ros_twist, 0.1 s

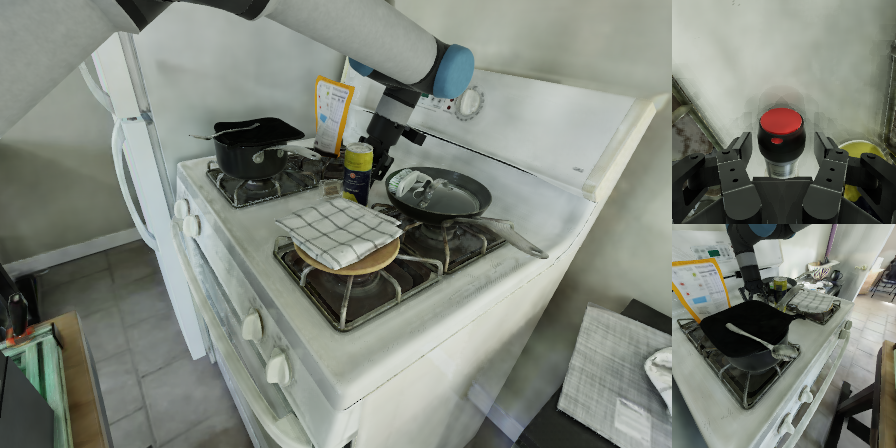R 711 183 33, -36 10 -93, -27 -96 0, 56. Camera 245 -358 373, 50 67 -55, 82 -57 4

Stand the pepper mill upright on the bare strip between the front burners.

twist: {linear: {x: -0.001, y: 0.001, z: 0.004}, angular: {x: 0.00, y: 0.00, z: 0.00}}
gripper: {position: 0.056}
